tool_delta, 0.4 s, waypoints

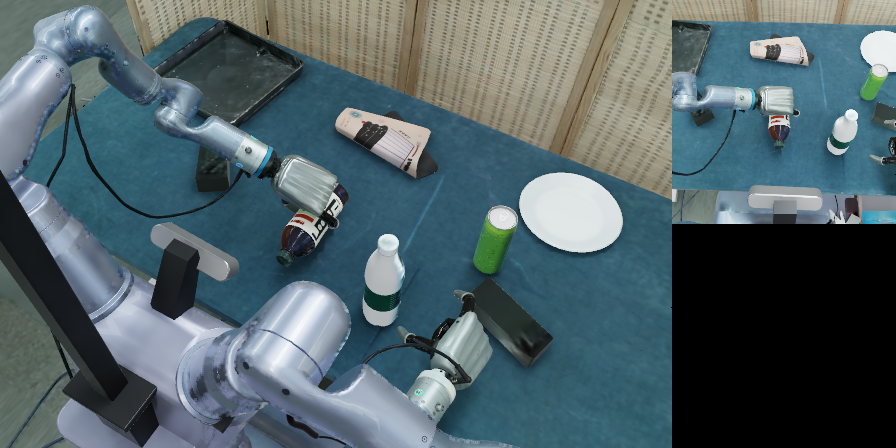R 153 930 519, -52 12 84, 84 -13 54, 98, tips -40 76 130, -44 161 132, -49 80 93, -60 80 76, -71 82 58. L -41 972 758, 1 100 -1, 87 -2 -49, 63, tips 19 79 132, 36 133 152, 41 67 105, 50 71 82, 65 73 70. Camera 1060, 0 80 60, 100 0 0

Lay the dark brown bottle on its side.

R483479529497514515500 L502498538502501500477t500499501
